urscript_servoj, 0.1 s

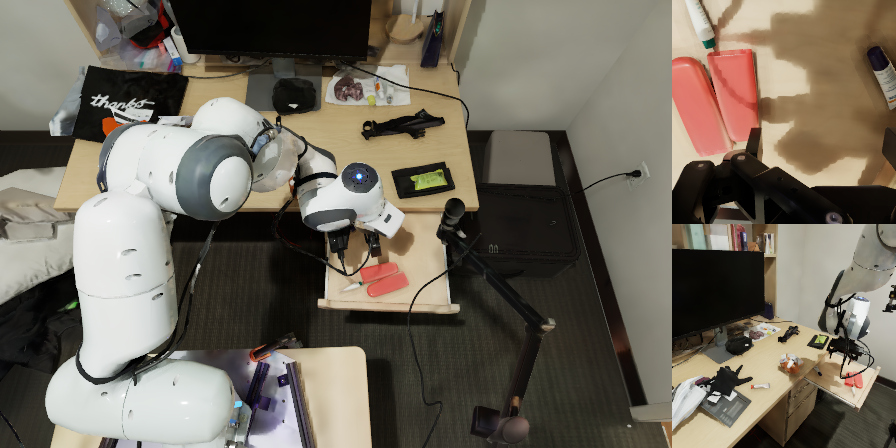R joints -8 41 -27 -123 55 164 2, 421 -383 37, 9 -14 -99, 98 16 7, 87. Camera -67 -272 1080, 45 -2 -89, -4 -100 0
servoj([-0.1384, 0.7224, -0.4693, -2.1514, 0.9519, 2.8703, 0.0412])
rq_move(1)

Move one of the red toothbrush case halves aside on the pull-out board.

servoj([-0.1838, 0.7679, -0.4539, -2.1530, 0.9720, 2.9558, -0.0171])
